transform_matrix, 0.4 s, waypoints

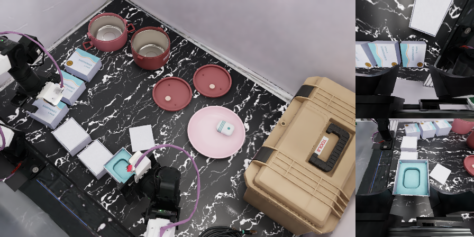R 172 -52 91, 3 95 -31, 100 -2 1, 84. L 168 340 110, 6 -30 -95, -98 -20 0, 91. Camera -17 -356 1131, 37 27 -89, 63 -77 3
right matrix: -0.003 1.000 0.025 0.172 0.308 -0.023 0.951 -0.052 0.951 0.011 -0.308 0.091; gripper: 0.084
left matrix: 0.189 -0.980 0.061 0.168 -0.933 -0.198 -0.300 0.340 0.306 -0.001 -0.952 0.110; gripper: 0.091

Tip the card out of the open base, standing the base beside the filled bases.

right matrix: 0.020 1.000 -0.021 0.154 0.346 0.013 0.938 -0.062 0.938 -0.026 -0.345 0.030; gripper: 0.078
left matrix: 0.188 -0.980 0.060 0.168 -0.933 -0.198 -0.300 0.340 0.306 0.000 -0.952 0.110; gripper: 0.092
